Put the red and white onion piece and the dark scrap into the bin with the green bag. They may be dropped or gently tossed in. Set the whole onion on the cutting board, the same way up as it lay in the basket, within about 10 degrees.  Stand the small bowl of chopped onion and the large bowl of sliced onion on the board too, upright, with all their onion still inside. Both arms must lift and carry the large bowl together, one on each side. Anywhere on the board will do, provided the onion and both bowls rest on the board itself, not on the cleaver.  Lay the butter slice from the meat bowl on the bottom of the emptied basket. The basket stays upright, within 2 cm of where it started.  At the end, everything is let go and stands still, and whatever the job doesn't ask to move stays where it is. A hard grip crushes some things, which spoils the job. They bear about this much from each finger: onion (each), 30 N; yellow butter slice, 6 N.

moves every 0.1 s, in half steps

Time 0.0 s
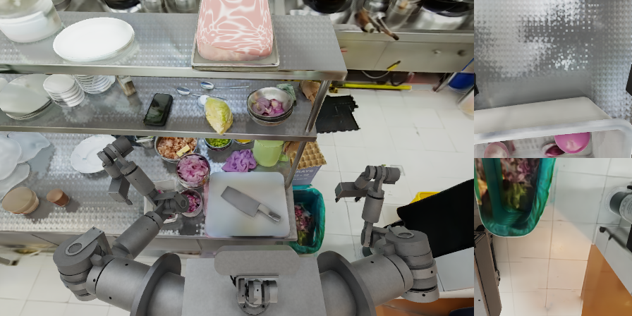C557 R646804381504600501600496501096e653786326 L374775376501600497497503600096e421758355

L503500501501496502462
L503500501502492503462
L508498502503482505486
L512496504505472508500e557476489
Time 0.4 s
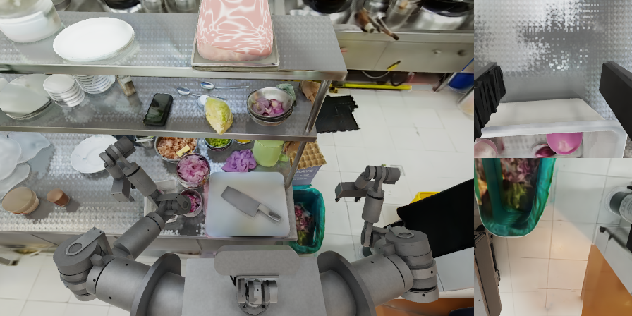C557 R646804381504600501600496501096e653786326 L375774377498600499486501599060e425757354

L519496507508462512500e571474480
L528496506509452511500
L528496506508450509500
L526496507510450508500
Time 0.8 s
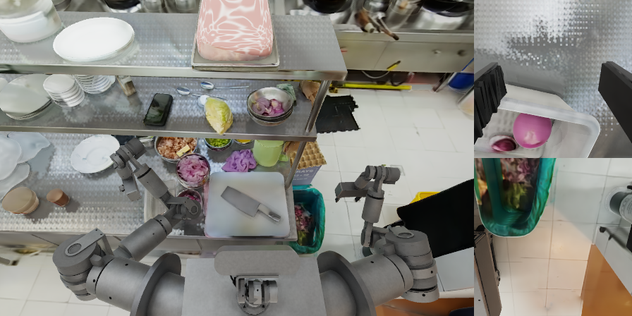C557 R646804381504600501600496501096e653786326 L380773378489599503451492587060e437753349

L526496507509452506500
L527498504507452503500e517508479
L525498505506452501500e505512485
L520498506504452502500
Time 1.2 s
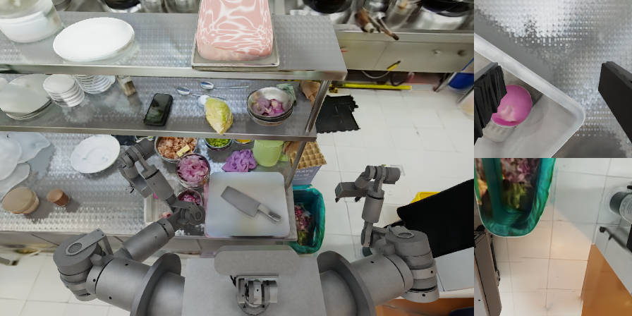C557 R646804381504600501600496501096e653786326 L384773379486599504425487565060e442754345

L523498506504452502500
L525498505503452501500e506502494
L527498504501450497500e494504502
L522500505499448498500
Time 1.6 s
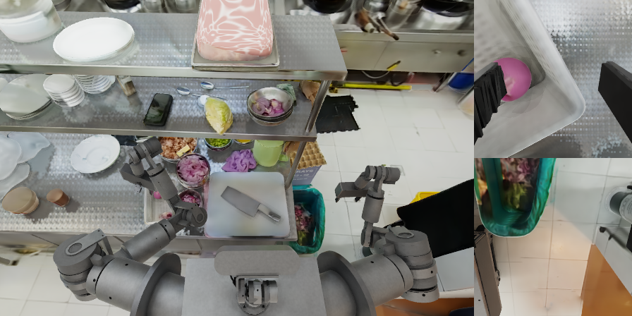C557 R646804381504600501600496501096e653786326 L390772380485599499405486527060e444752344

L523500506496448498500
L526500507495448496500
L526500507492450495500e494486516
L525500505491452494500e493486519
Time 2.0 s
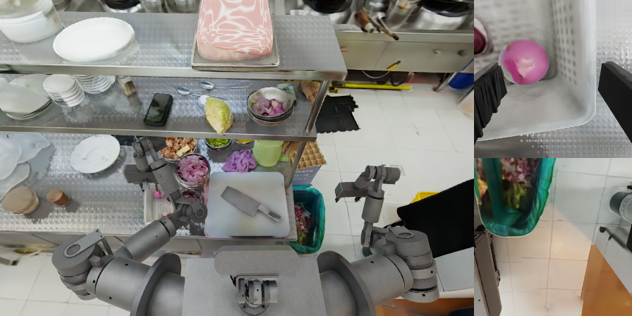C557 R646804381504600501600496501096e653786326 L396773382490599490401489493059e446749346

L515500505491460497500
L517498504492468498500
L511500502494478499500
L507500503496488498500
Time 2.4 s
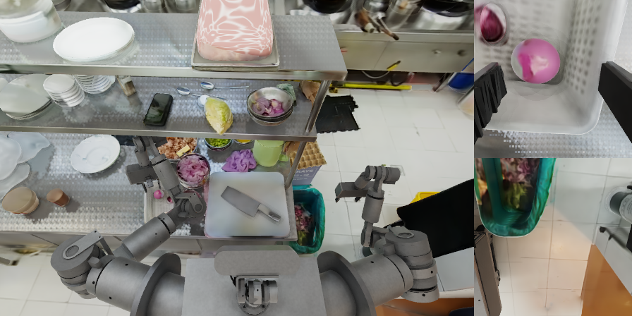C557 R646804381504600501600496501096e653786326 L399773382495598482406489468059e446744349

Le509484503
Le509488499
hold
hold
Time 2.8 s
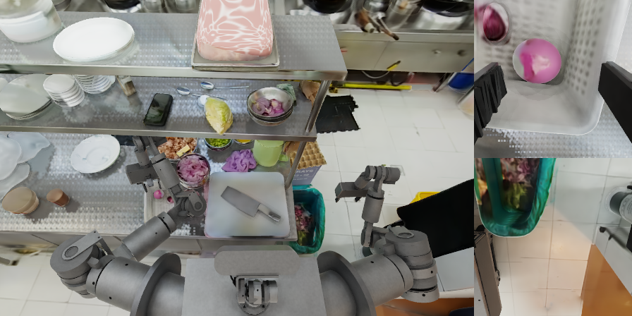C557 R646804381504600501600496501096e653786326 L399772382496598482406489467059e447743349

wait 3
L507504500
L514510500498500497500
L512524500491498487500
L506536498486496478500
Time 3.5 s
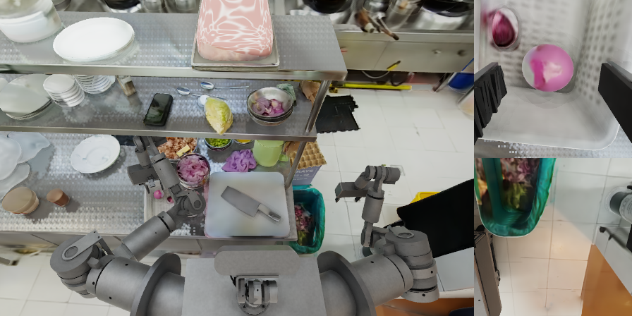C557 R646804381504600501600496501096e653786326 L401776382503597477406495466059e446742350

L502544499483496473500e480478532
L502548499480496470500e476472537
L503544501488498482500
L500542500496500493500
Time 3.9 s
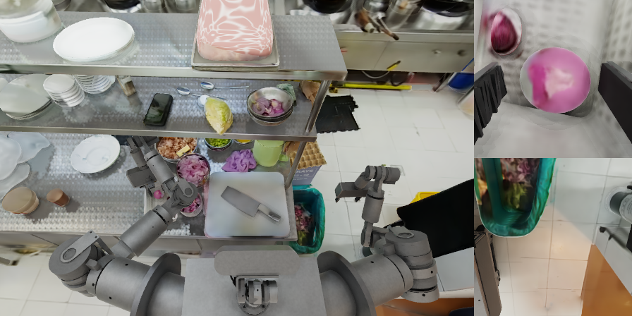C557 R646804381504600501600496501096e653786326 L402786382518593467407506465059e442740355

L502534499
L500524500
L500512500500498500495e506494498
L499502498500498500495e506490501
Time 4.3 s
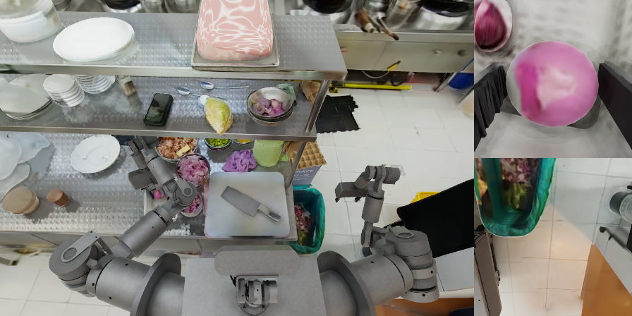C557 R646804381504600501600496501096e653786326 L401790382519592467407506464056e442741354

L500498500500500500494
L500500500500502500494
L500500500500500500494
L500500500500500500494
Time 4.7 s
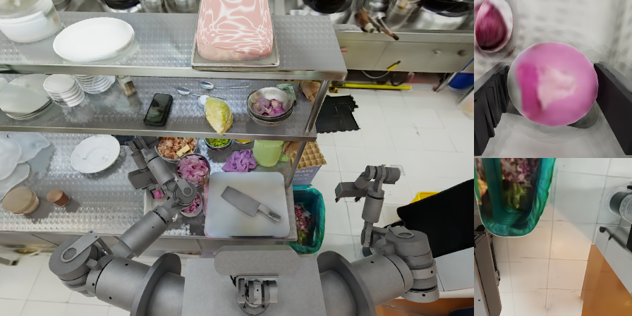C557 R646804381504600501600496501096e653786326 L401790382519592467407506464050e442741355

L500500500500500500494
L500500500500500500495
L500500500500500500495
L500490500500500500507
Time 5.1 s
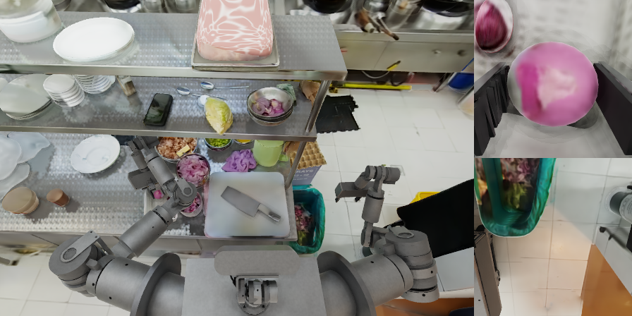C557 R646804381504600501600496501096e653786326 L401790382519592467407506464049e442741355

L500478500
L499466503508502512500
L499458503515504523500
L500460500517506527500
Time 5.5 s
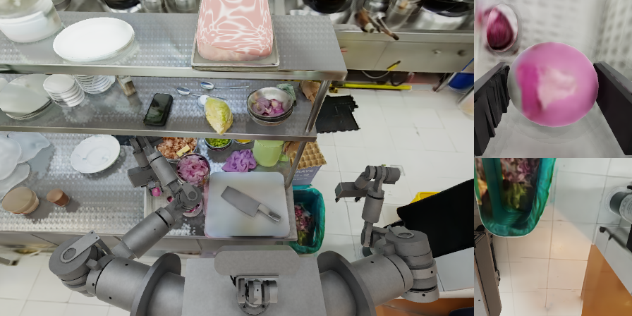C557 R646804381504600501600496501096e653786326 L401782382508596474406498466049e447739351

L500464500519506529500
L501472502512504518500
L503478501505502508500
L500488500
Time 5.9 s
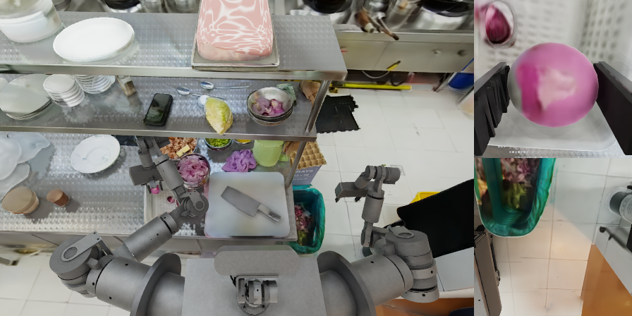C557 R646804381504600501600496501096e653786326 L401777383495598481406489468049e452740346

hold
hold
hold
L500496500501500502500
L500494500502500506500
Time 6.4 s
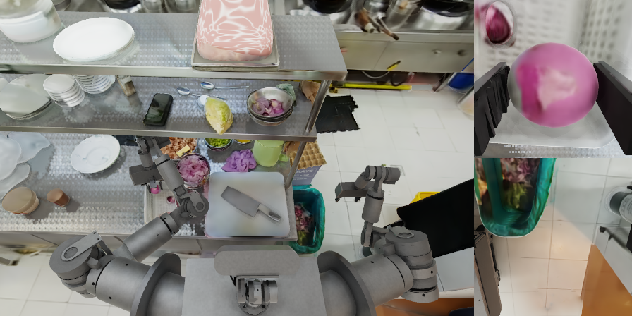C557 R646804381504600501600496501096e653786326 L401776383494598482406488468049e452741345

L497490499500502514500
L497484499500502522500
L495478496506508527500
L493474493510514530500
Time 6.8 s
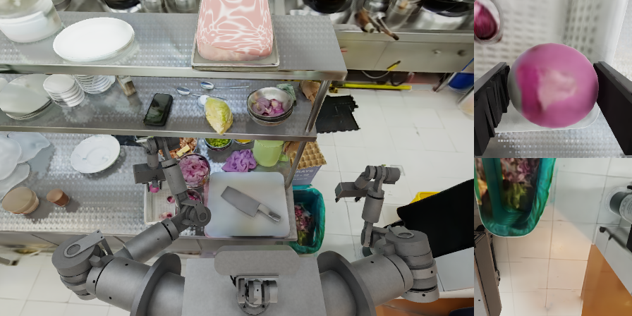C557 R646804381504600501600496501096e653786326 L400772382477596485408473471049e450749341

L492466484519522529500
L490460478527532528500
L487458473531536530500
L486456471531538530500
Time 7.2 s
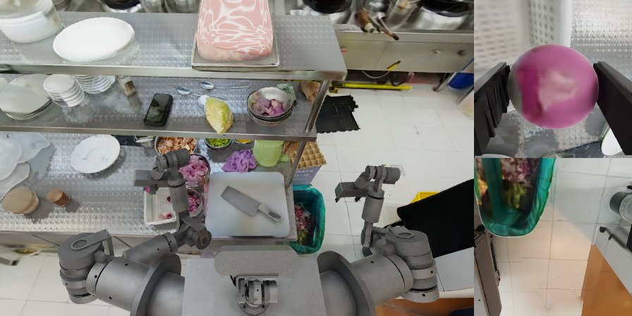C557 R646804381504600501600496501096e653786326 L398763378456589513410458486049e447762329

L500458474528542529500e471564438
L510460479524544530500e466560441
L534464490519548529500
L557468499513550527500
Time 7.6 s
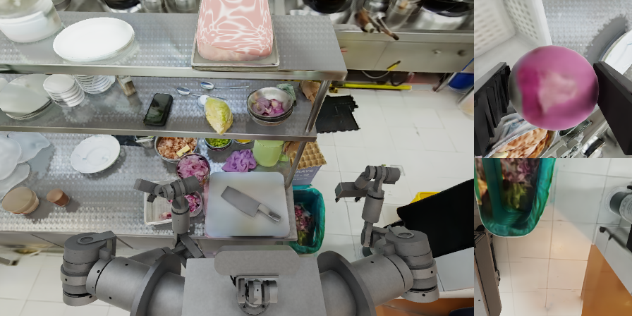C557 R646804381504600501600496501096e653786326 L403754375449573545420440507049e443773316

L583474510506554524500e479526471
L603480519501556523500e473518496
L611484528498554523500
L621490531493554519500
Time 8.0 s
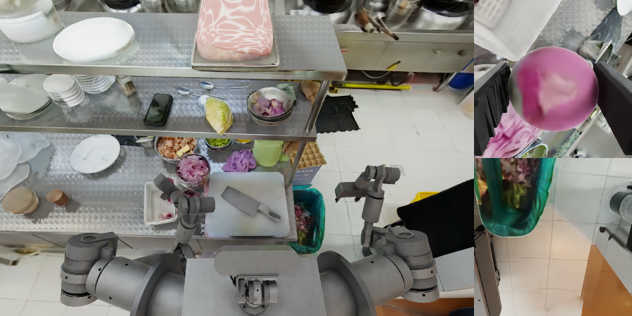C557 R646804381504600501600496501096e653786326 L426750380460566564441428537049e441775312

L620496527490554521500e503492515
L615500523487554525500e494490530
L603502519487552528500
L597504513485550529500
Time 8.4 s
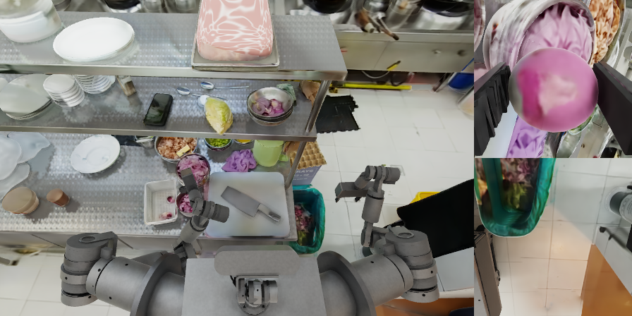C557 R646804381504600501600496501096e653786326 L450750384476567570476426562049e443773315

L592506509484548530500e503480534
L588508507484548530500e498478544
L581508507485550531500
L580510503485550531500
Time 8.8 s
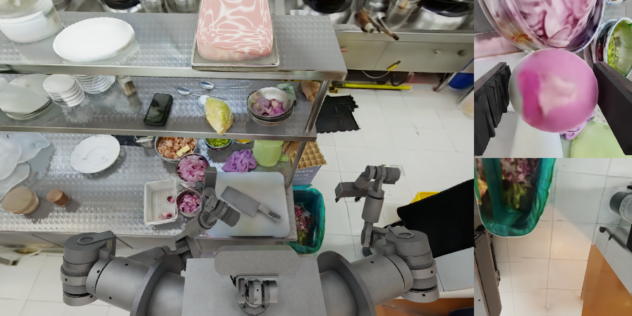C557 R646804381504600501600496501096e653786326 L469753385486571569520434573049e444768321

L578512499486548530500
L575512499485548529500e498472544
L573512498485550529500e494470554
L567510500488550529500
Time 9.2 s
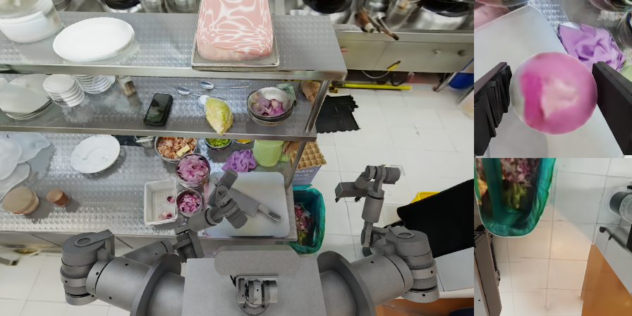C557 R646804381504600501600496501096e653786326 L486756385495577564560451564049e445763328

L569514496487552528500
L568514494487552528500e502468537
L565514494489552526500e498464544
L563514497490552525500
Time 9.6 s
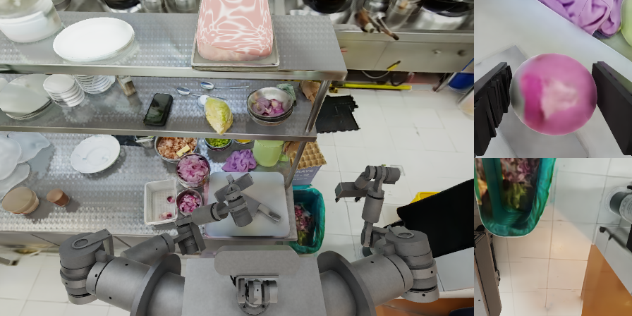C557 R646804381504600501600496501096e653786326 L501760383503583556589472537049e446756334

L563516495489552524500
L565516494491554523500
L565516494493556522500e497460540
L562516493493554519500e493456545
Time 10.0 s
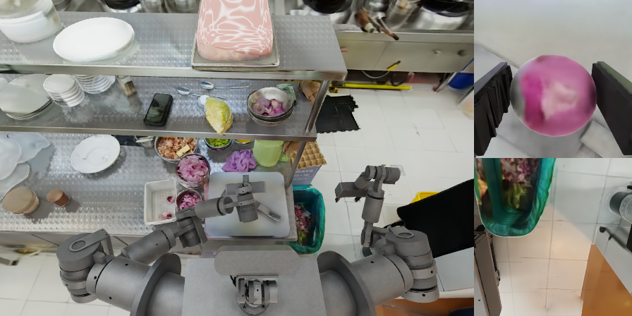C557 R646804381504600501600496501096e653786326 L514763381510587548599488502048e447750339

L560516497495556518500
L563518495496556517500
L563522495498556516500
L565524494497558514500e502458525
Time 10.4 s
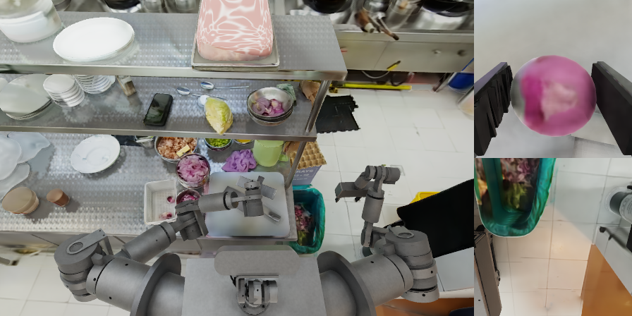C557 R646804381504600501600496501096e653786326 L528768380518590539592500460048e448743344

L563526495499558513500e500458526
L558528498502556511500
L546540497500542507500
L532546498501528504500
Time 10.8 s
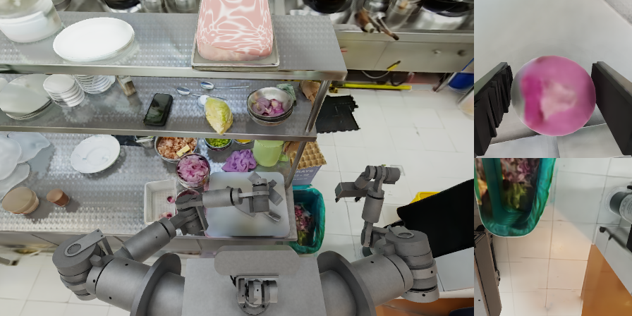C557 R646804381504600501600496501096e653786326 L541776378525592529566506425048e449737347

L515546497501514502500e493500507
L502544499e486504511
L496532505
L498524501
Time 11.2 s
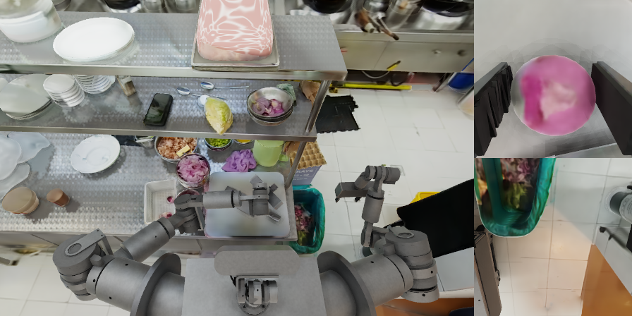C557 R646804381504600501600496501096e653786326 L543784378526592528563506423048e447738348

L500512500500500500518
L500504500500500500518e499492506
L500500500500500500506e499490506
hold
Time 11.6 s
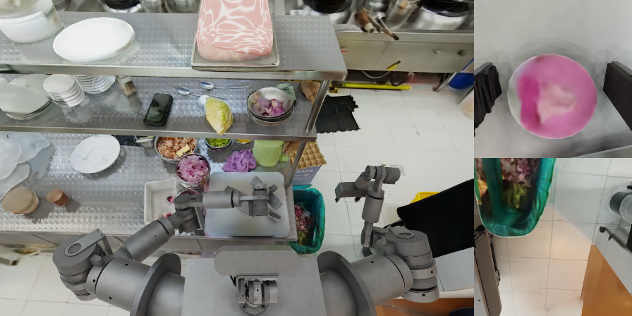C557 R646804381504600501600496501096e653786326 L543785378526592528563506423066e447738348

hold
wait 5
L500492500
L500482500
L501460502501502502500
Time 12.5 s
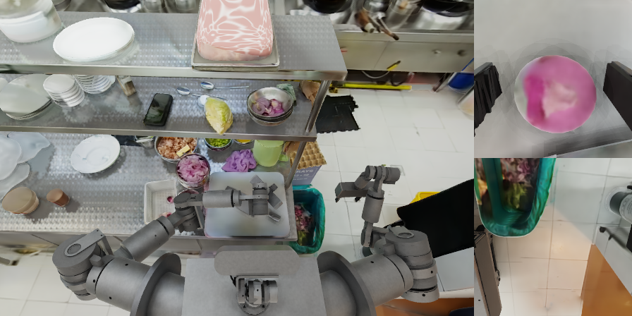C557 R646804381504600501600496501096e653786326 L542782378525592529563506423066e447736349

L501442502e506452520
L502432506506520506500e500440529
L501428516511538510500
L500434519515546512500
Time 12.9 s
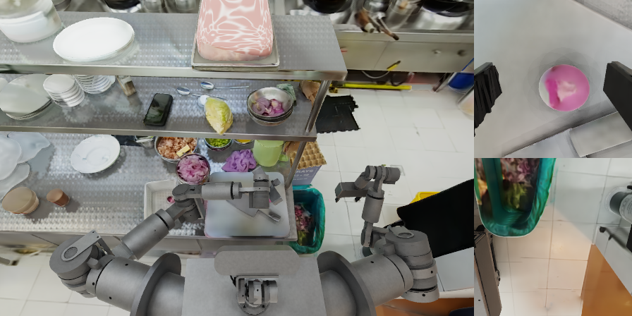C557 R646804381504600501600496501096e653786326 L543768380526592528546514412066e447725354

L499442520516552514500
L471456514515552516500
L444466510514552517500
L413480506510552520467
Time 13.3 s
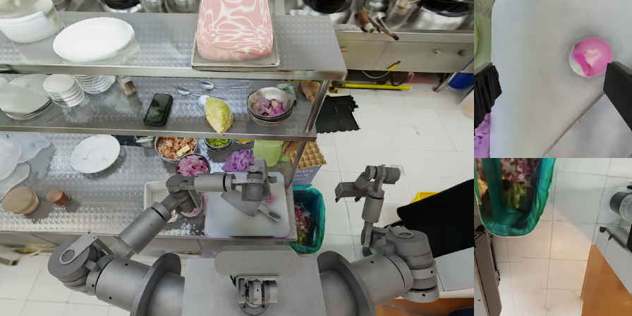C557 R646804381504600501600496501096e653786326 L537760382526592528510526404066e442718359

L392488503509552521467
L381496501506548520488
L377500499505544518500
L376504497504542517500
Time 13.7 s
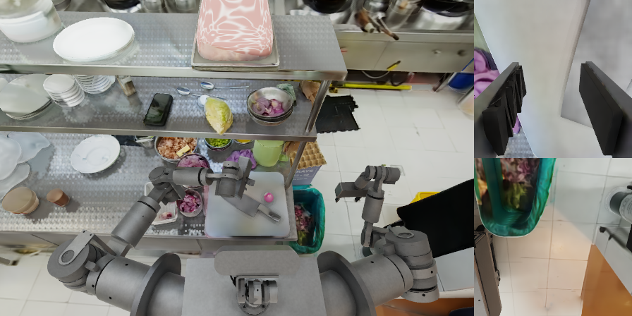C557 R646804381504600501600496501096e653786326 L509759381521595523465529411034e421721370

L375506495501540516500
L375508495500538514500e410536516
L375510495500538514500e414544508
L378512491499536513500
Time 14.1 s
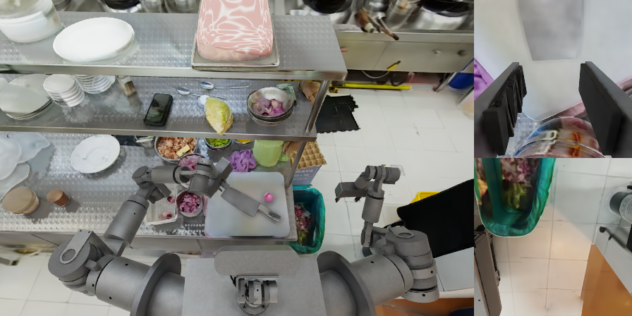C557 R646804381504600501600496501096e653786326 L481761379516597518437523426034e401727374

L379512493499534513500
L377514494497536514500
L376512492496536512500e416542488
L374514494495534510500e418550480
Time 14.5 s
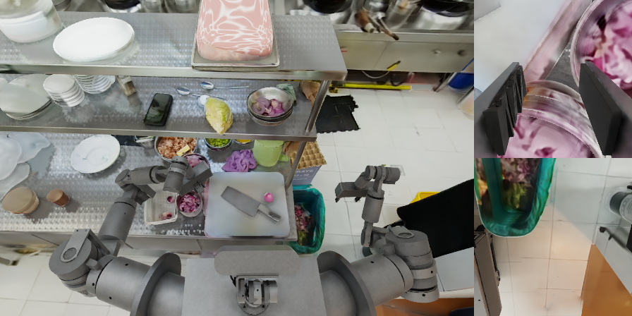C557 R646804381504600501600496501096e653786326 L454763378510599512417515447034e381733373

L380518492492534510500
L378518496492534510500
L375518495492534510500
L386522498488530508500e427540464
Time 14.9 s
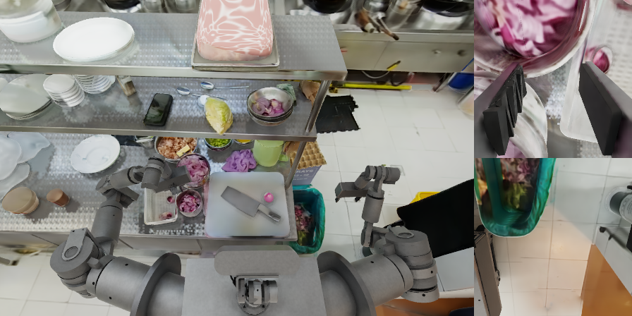C557 R646804381504600501600496501096e653786326 L428767376504600503405505471034e362737368

L399524499485528507500e442544462
L431526500485520503500
L453524504487512502500
L476518504489504502500
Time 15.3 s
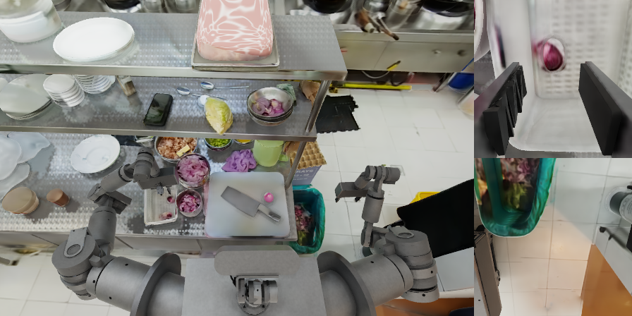C557 R646804381504600501600496501096e653786326 L415772377502600493401500484034e353743362

L493514504491500501500e508516495
L501508504e512514497
hold
hold
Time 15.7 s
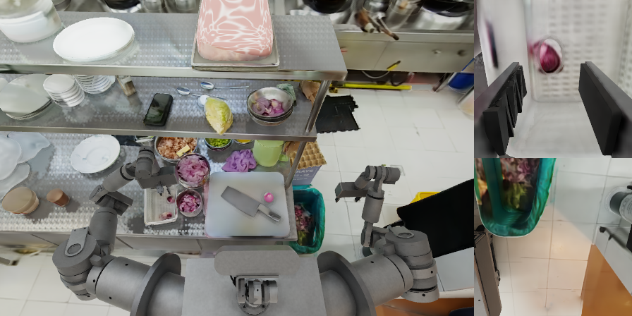C557 R646804381504600501600496501096e653786326 L414774377501599490401500484034e354745361

hold
L499510498
L499520498
L499542496500496500500
L501562494500492500500
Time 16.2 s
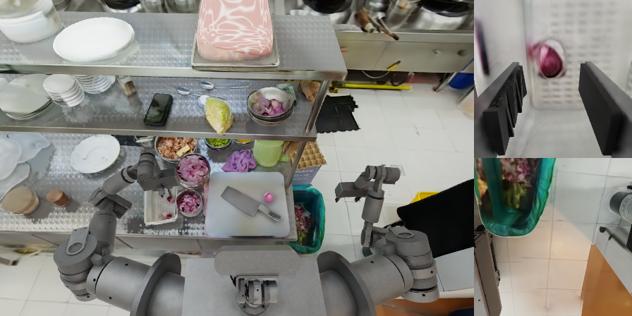C557 R646804381504600501600496501096e653786326 L415778377502599490402500482034e352747360

L499566496e499548469
L498562497e504546469
L501544494
L499530496
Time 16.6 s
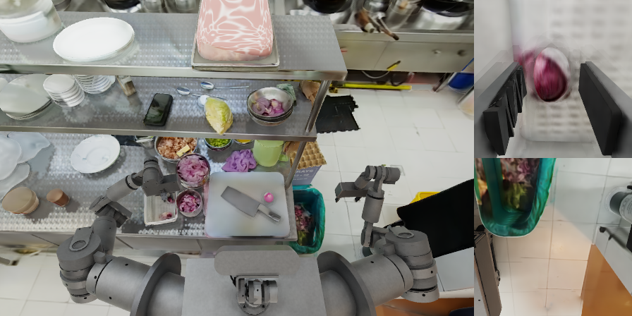C557 R646804381504600501600496501096e653786326 L415791377502599490402500480034e352755354

L500522500
L500518500
L499510498498500501495
L499504498498500501495e507510496
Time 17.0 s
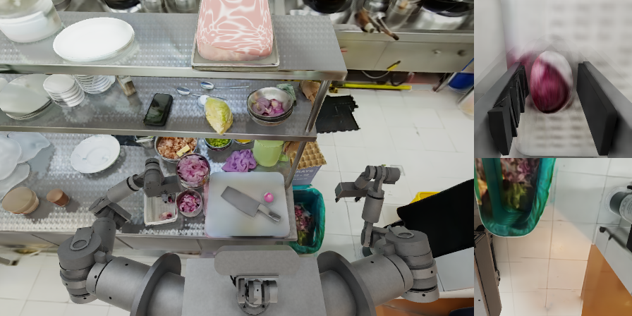C557 R646804381504600501600496501096e653786326 L414794376502599490402500480031e351757352

L500500500500500500494e507510496
L500500500500500500494
L500500500500500500494
L500500500500500500494
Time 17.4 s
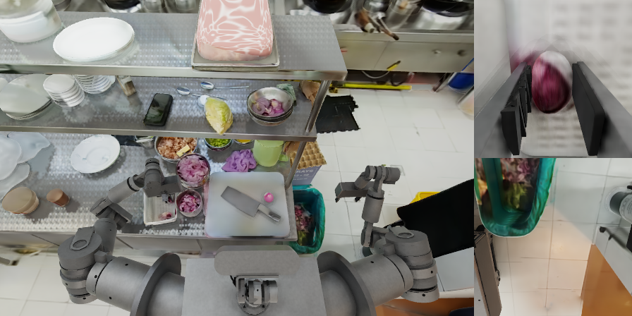C557 R646804381504600501600496501096e653786326 L415794376502599489402500480024e352758352

L500502500500500500494
L500502500500500500494
L500500500500500500495
L500500500500500500507
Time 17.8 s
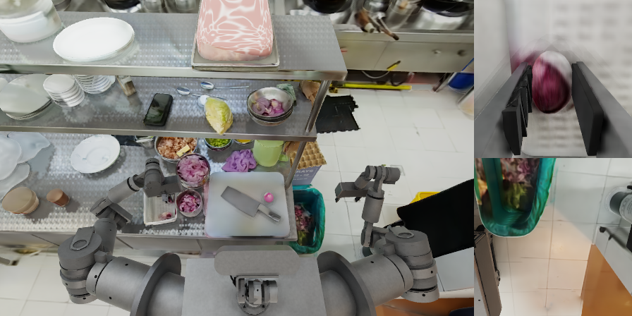C557 R646804381504600501600496501096e653786326 L415794376502599490402500480023e352757352

L500492500
L500482500
L500460500
L501444502
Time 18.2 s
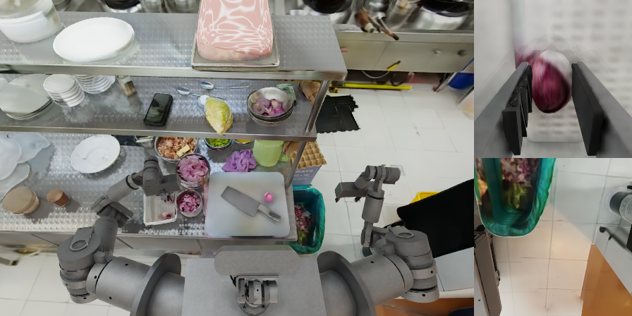C557 R646804381504600501600496501096e653786326 L414788376501599489402499480023e354756354

L502440503e530490521
L501438502e533490521
L503456501
L502474503
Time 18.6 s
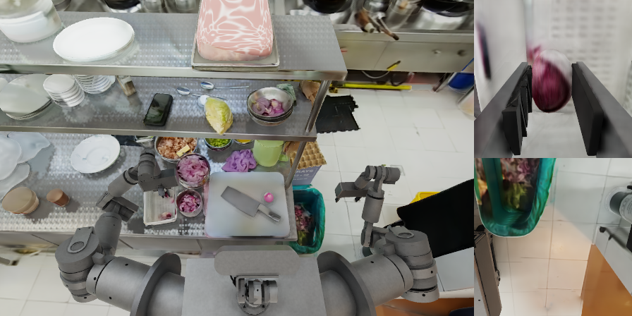C557 R646804381504600501600496501096e653786326 L414778376501599489402499480023e358753358

L501488502
hold
hold
hold
L500492500
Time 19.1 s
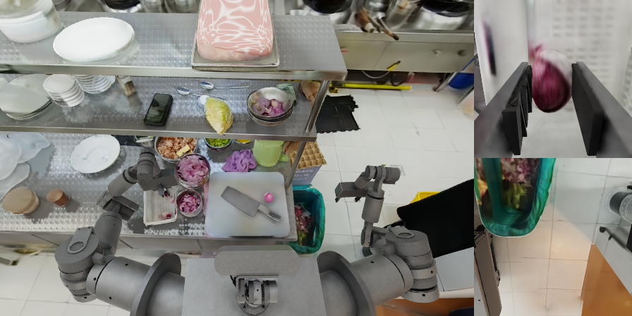C557 R646804381504600501600496501096e653786326 L414777376502599489402499480023e358752359

L500482500
L494470502509508499500
L488464503518516495500
L500440512521528496500
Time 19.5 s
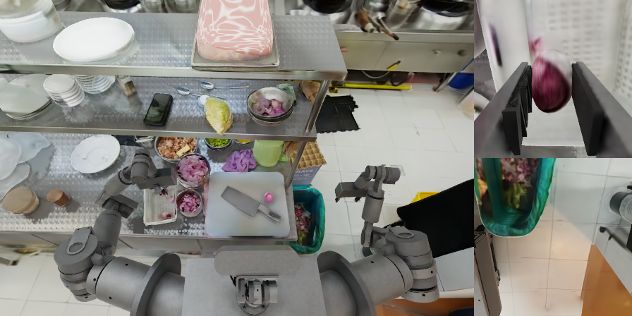C557 R646804381504600501600496501096e653786326 L413771377503600496401502487023e358750360

L515420519521536496500
L552416518516538492500
L581418514510540489500
L603434500507538486500
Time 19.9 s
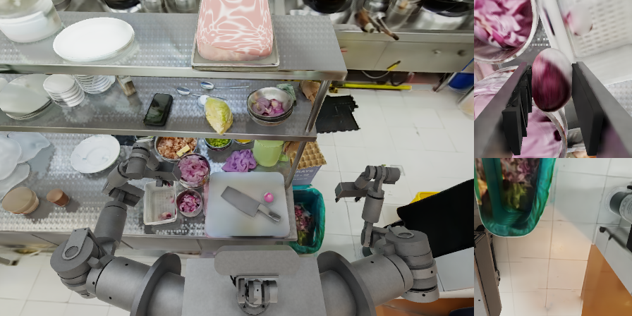C557 R646804381504600501600496501096e653786326 L426753380510599506402509519023e369739369

L614452488508536483500
L618462483508536483500
L618466480508534483500
L619468478510532482500
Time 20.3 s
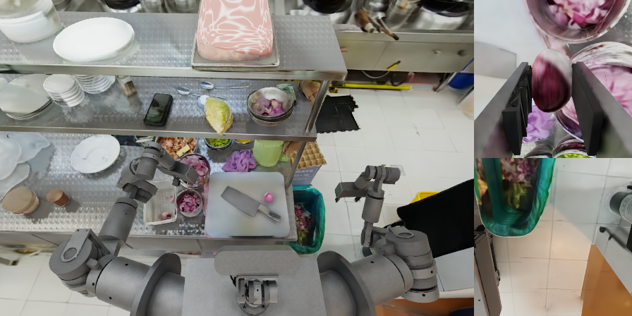C557 R646804381504600501600496501096e653786326 L449745377524597507411519542023e383735373

L619470478510530482500e593504497
L619474478511530483500e596510490
L621476474511532481500
L618476473512530482500
